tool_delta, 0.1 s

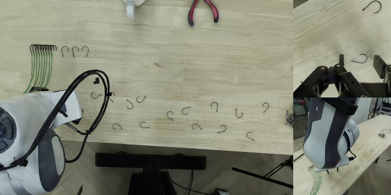R -233 727 -120, 0 100 -3, -86 2 51, 54. Camera 751, -2 99 -15, 100 2 0

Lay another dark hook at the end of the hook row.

R496502507498497480501
